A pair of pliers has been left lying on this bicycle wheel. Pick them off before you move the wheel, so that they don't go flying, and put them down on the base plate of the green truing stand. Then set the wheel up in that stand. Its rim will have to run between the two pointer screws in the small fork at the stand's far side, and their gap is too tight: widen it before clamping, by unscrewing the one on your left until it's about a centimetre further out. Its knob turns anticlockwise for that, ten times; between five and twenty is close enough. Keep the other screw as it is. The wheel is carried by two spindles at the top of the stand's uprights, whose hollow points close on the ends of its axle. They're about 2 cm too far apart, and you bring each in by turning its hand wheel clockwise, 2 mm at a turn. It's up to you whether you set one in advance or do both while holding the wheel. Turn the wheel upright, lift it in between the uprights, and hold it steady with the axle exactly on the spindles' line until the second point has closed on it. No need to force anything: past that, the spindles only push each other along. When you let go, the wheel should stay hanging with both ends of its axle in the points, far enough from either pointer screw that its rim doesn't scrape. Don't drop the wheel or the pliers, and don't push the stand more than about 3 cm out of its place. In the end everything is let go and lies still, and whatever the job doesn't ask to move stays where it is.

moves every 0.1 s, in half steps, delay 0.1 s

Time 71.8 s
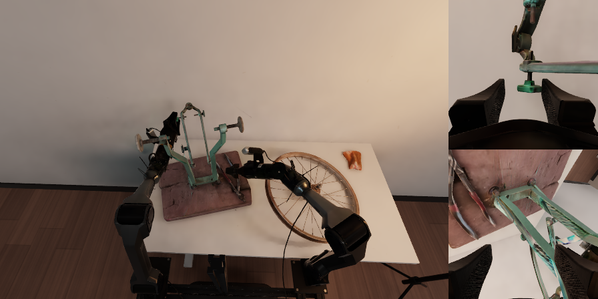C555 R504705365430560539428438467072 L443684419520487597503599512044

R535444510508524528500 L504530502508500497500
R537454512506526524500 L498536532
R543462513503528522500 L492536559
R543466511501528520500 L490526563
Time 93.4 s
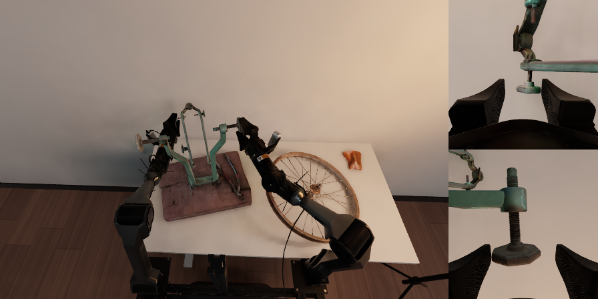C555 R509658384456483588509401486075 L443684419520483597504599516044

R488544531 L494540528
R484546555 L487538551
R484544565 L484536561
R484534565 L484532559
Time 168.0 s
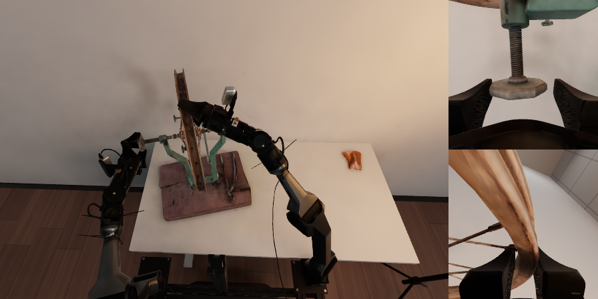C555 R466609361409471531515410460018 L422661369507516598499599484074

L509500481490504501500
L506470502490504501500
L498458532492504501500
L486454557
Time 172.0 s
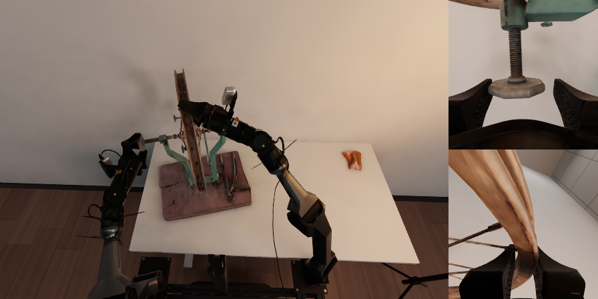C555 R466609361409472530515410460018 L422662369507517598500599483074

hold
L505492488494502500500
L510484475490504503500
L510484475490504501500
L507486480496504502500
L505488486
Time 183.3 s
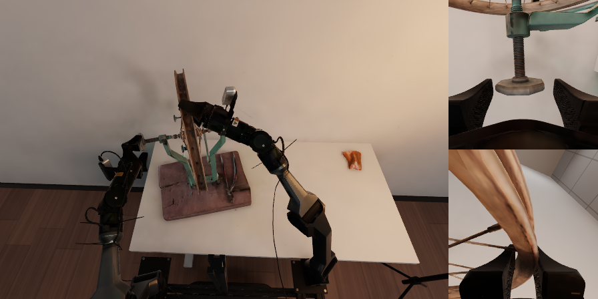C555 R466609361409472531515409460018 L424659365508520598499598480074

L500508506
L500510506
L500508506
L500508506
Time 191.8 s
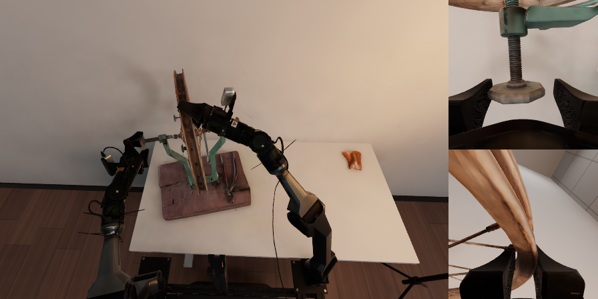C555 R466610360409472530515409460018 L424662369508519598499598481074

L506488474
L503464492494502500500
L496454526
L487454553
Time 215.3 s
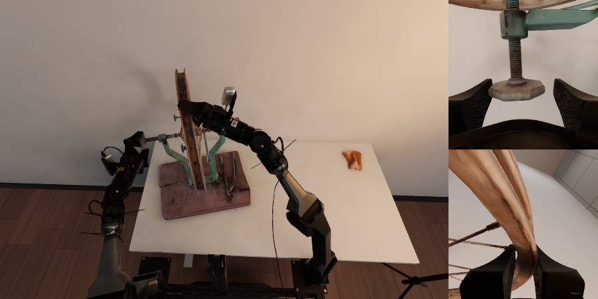C555 R466610361409473531514409461017 L424661369508519598499598481074

L501466492
L494456526
L485454553
L484462557
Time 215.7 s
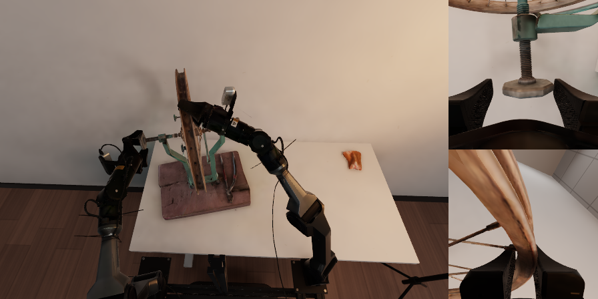C555 R466610361409473531514409461017 L424659370510524597498597476074

L481466551506496500500
L479468543512494499500
L483492521516492499500
L488518501516492499500
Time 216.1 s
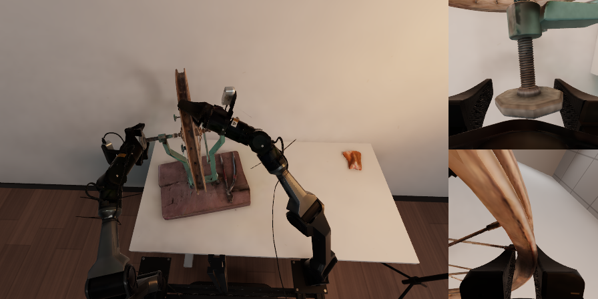C555 R466610361409473531514409460017 L423661379512528595498596472074

L489524491514492499500
L501524462508496499500
L512516435
L510516441
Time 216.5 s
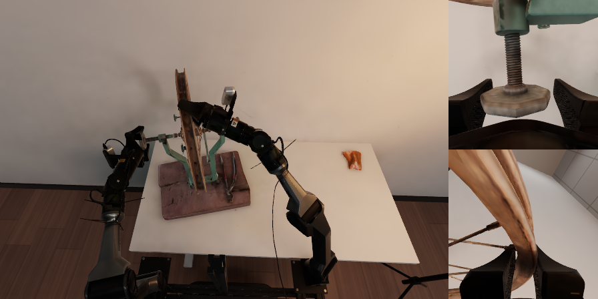C555 R466610361409473531514409460017 L423663374509521597499598479074

L511514449
L511512457
L508490473
L503466492494502500500
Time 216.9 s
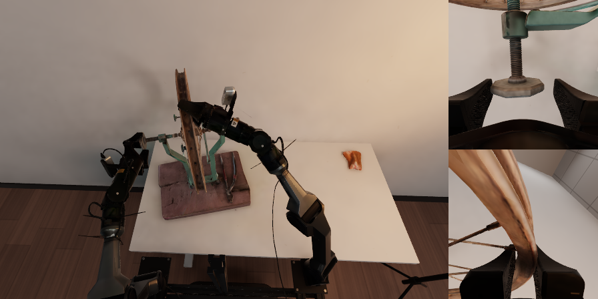C555 R466610361409473531514409460017 L424661368508519598500598481074

L496456526
L487454553
L484464557
L481466551508496499500
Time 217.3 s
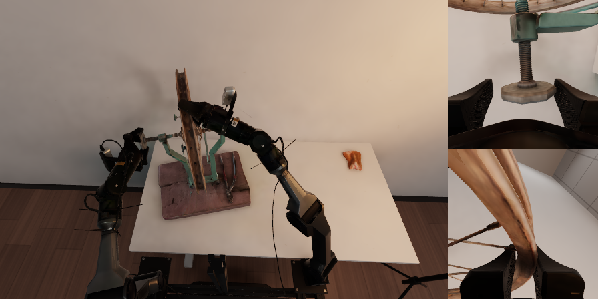C555 R466610361409473531514409460017 L424660374511527595498596473074

L479468543512494499500
L483492521514492501500
L488518501516492499500
L489524491514494499500
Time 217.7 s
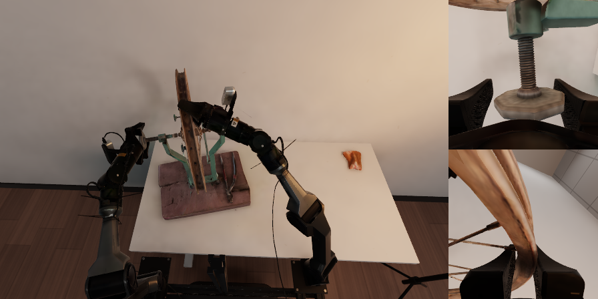C555 R466610361409473531514409460017 L423661379511527596498596473074

L500524466508496499500
L507512449506496500500
L508514441
L505518458
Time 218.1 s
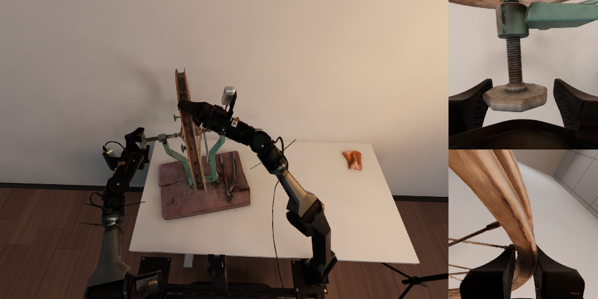C555 R466610361409473531514409460017 L423662373508520598499598480074

L506516466
L508516467
L508516467
L507510480494502500500
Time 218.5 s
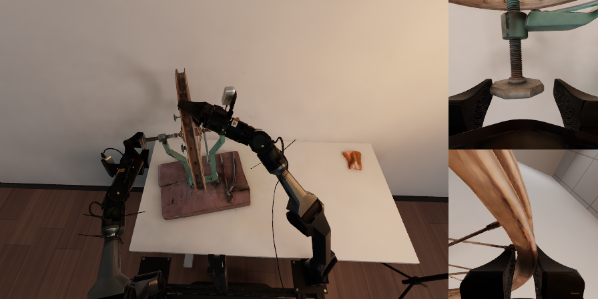C555 R466610361409473531514409460017 L424661368507519598500598481074

L505506490494502500500
L504500496494502500500
L504496498
L502490500
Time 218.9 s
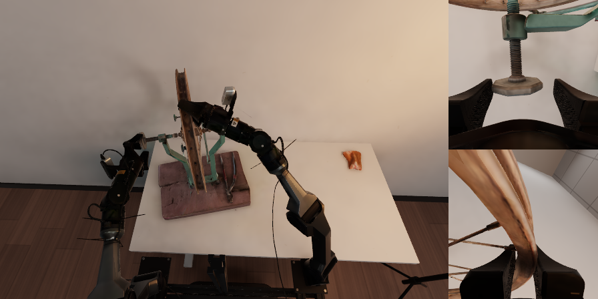C555 R466610361409473531514409460017 L424661367508521598499598479074

L500488502
L500492502
hold
hold
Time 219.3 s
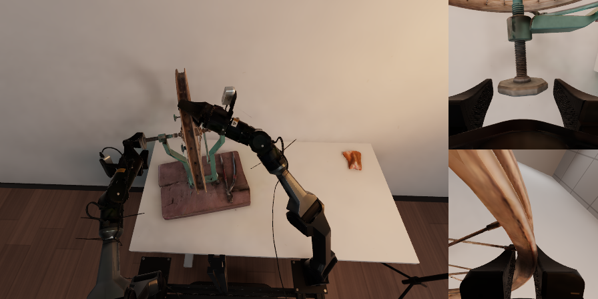C555 R466610361409473531514409460017 L424660367508522597499598478074

hold
hold
R500502500500500502521 L497498482
R500506500500500502521 L494494466
R500506500500500502516 L494494468
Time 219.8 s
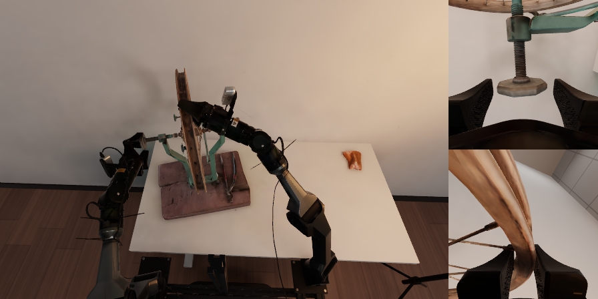C555 R466608361409471531515410459029 L425660367509522597499598478074

R497520508 L494494464
R495524510494498496500 L494496464
R495524510494498494500 L494498464
R495524510494498494500 L496498474
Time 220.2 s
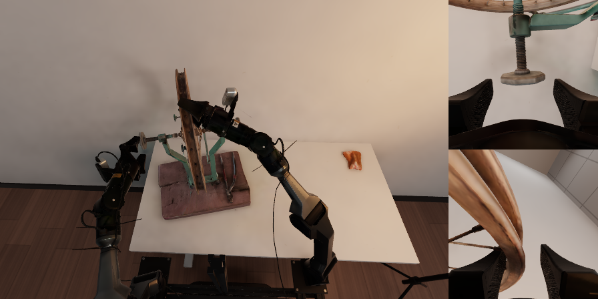C555 R467607360410468531517411457039 L423658361509522597498598478074

R495524510494498494500 L497500478
R495524512494498494500 L495500478
R495524512494496494500 L494500476
R495524512494496494500 L494500476
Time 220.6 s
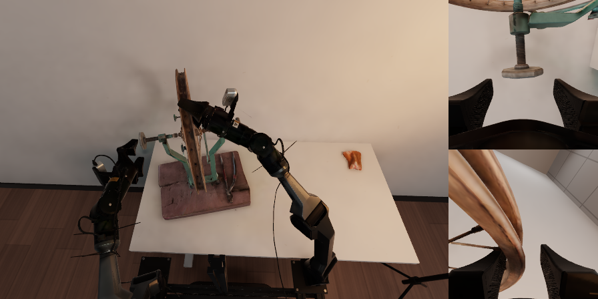C555 R467607359411468531517411457039 L423658358509522597498598478074

R495524512494498494500 L494500476
R495524510493498492500 L495500480
R495524510493496492500 L499502486
R495524510493496492500 L499502490
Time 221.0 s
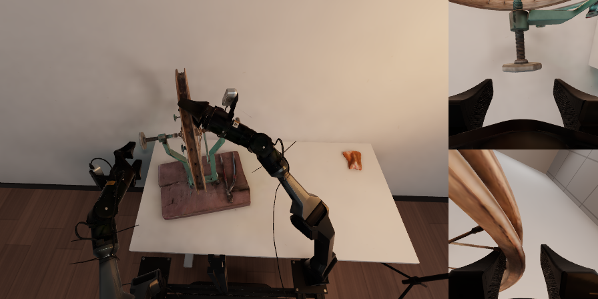C555 R467607360411467531517411457039 L422657356509522597498598478074

R493524511493496492500 L499502492
R495524510493496492500 L500502494
R495524510493496492500 L502500494
R495522510495496492500 L500500494
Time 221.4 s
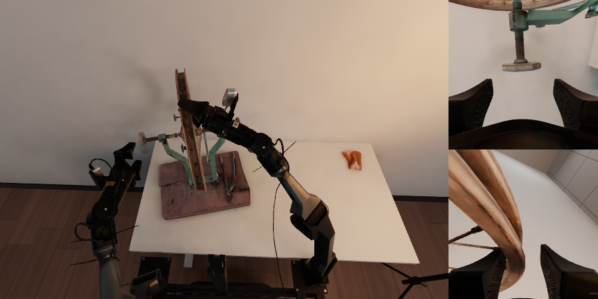C555 R467607360411467531517411458039 L422658355509522597498598478074

R495524510495496492500 L500500496
R493524511495496492500
R493524511495496492500
R495524510495496492500
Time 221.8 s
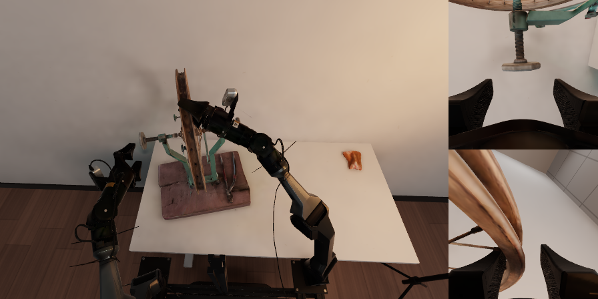C555 R467607360411467531517411458039 L422658355509522597499598478074

R495524510495496492500
R493524511495498492500
R493524511495498492500
R495524510495496492500
R495524510495496492500
R493524511495496492500
R493524511495498492500
R495524510495496492500
R495524510495496492500
R493524511495498492500
R493524511495498492500
R493524511495496492500
R493524511495496492500
R493524511495496492500
R495524510495496492500
R495524510495496492500
R493524511495498492500
R493524511495498492500
R495524510495496492500
R495524510495496492500
R493524511495496492500
R493524511495496492500
R495524510495496492500
R495524510495496492500
R512532503495496492500
R530538496495496490500
R546544495495498492500
R558542502496500494500
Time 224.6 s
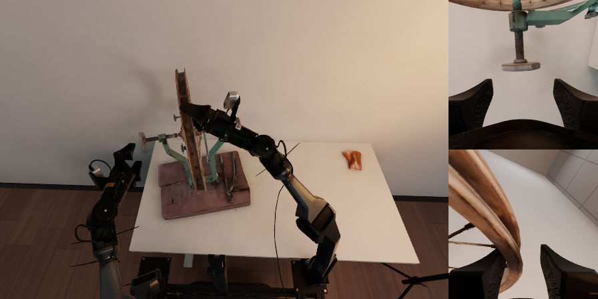C555 R469609355410468529518411459039 L422658355509522597499598478074

R563538510498502494500
R500500500500500500500
R500500500500500500500
R427570517487488485500
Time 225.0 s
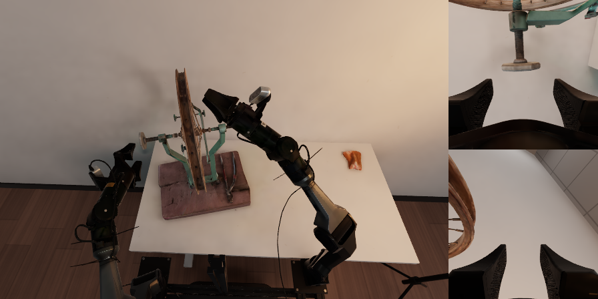C555 R490587351423449538527420446038 L422658355509522597499598478074

R353688576471480456500
R312726601468474444500
R308728597468472444500
R312724593470470444500
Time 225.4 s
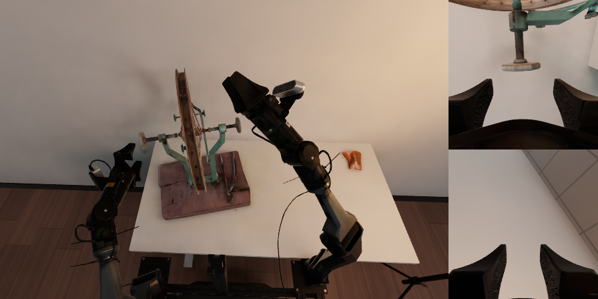C555 R499575346431439539533426441038 L422658355509522597499598478074

R315722588470470444500
R327708580472472448500
R352680564477474455500
R385642542484478465500
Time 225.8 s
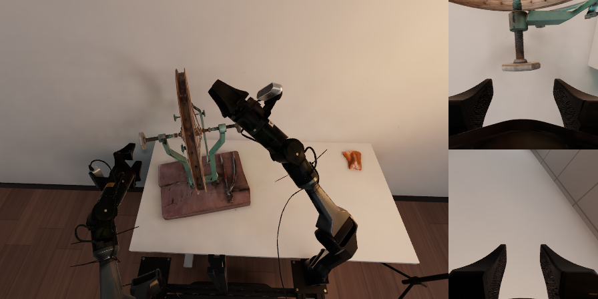C555 R486591355422452541524417450038 L422658355509522597499598478074

R417600522490480475500
R446562504495484484500
R470532494499488490500
R487512491500494496500
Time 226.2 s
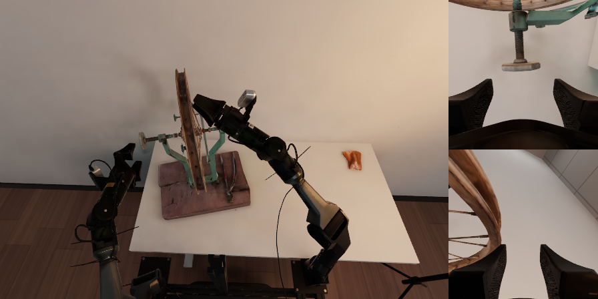C555 R477603358416462538519413455038 L422658355509522597499598478074

R496502494
hold
hold
hold
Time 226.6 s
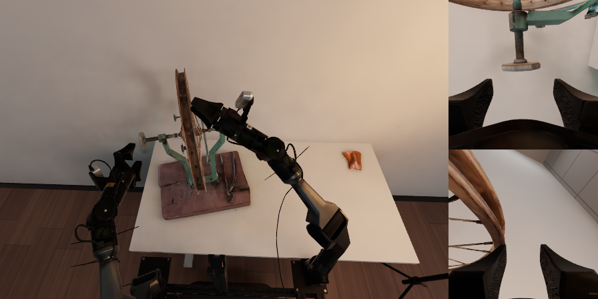C555 R476604357414463536519412456038 L422658355509522597499598478074

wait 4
R518502495
R535506490
R531504490
R539496487
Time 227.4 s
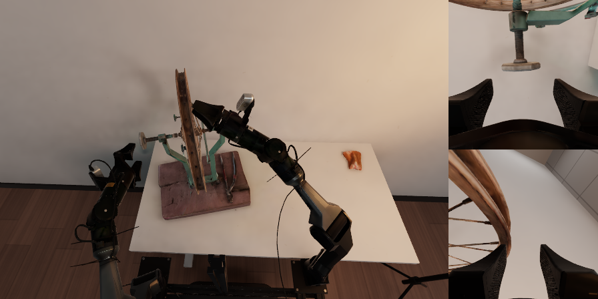C555 R478607356414465536518412457038 L422658355509522597499598478074

R539494487
R539496487
R530494492
R528494492
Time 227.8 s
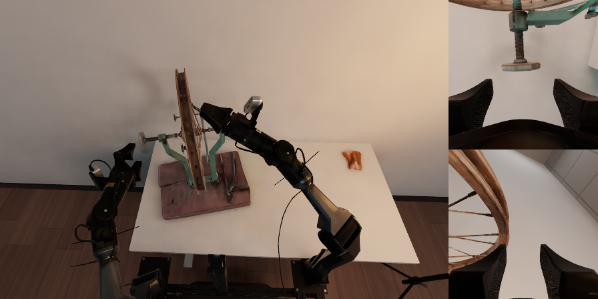C555 R482607355414464536518412456038 L422658355509522597499598478074

R526494492
R528496492
R528494492
R528494492
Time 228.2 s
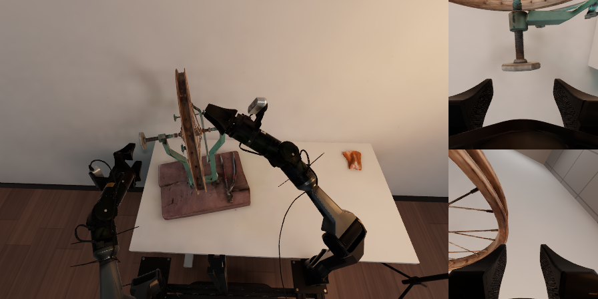C555 R485607354414464536518412456038 L422658355509522597499598478074

R526494492
R520494495
R514494495
R510494495
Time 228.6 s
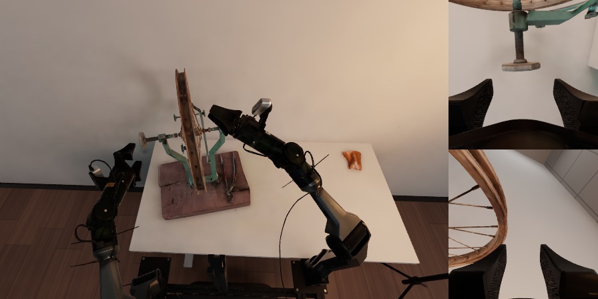C555 R487607353414464536518412456038 L422658355509522597499598478074

R510494497
R510492497
R510492497
R508494497
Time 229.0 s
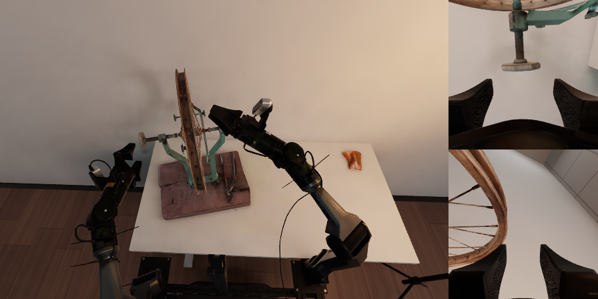C555 R488607353414464536518412456038 L422658355509522597499598478074

R504496498
hold
hold
hold
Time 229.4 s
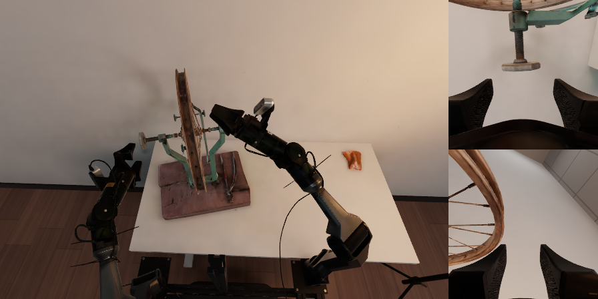C555 R489606353414463536519412456038 L422658355509522597499598478074

hold
hold
hold
hold
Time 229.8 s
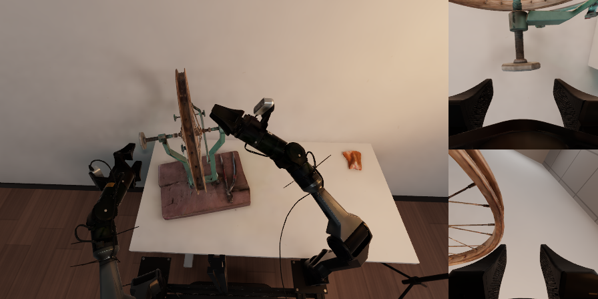C555 R489606353414463536519412456038 L422658355509522597499598478074

hold
hold
hold
hold
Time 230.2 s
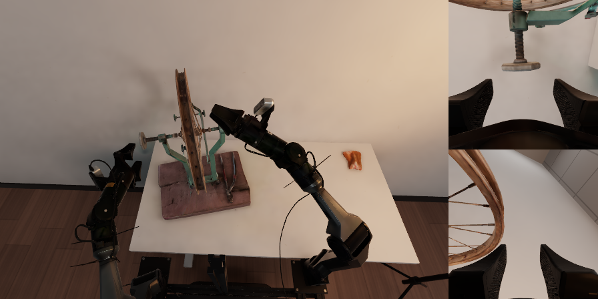C555 R489606353414463536519412456038 L422658355509522597499598478074

hold
hold
hold
hold
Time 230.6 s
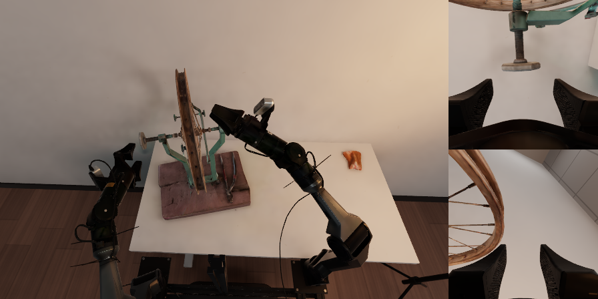C555 R489606353414463536519412456038 L422658355509522597499598478074

done
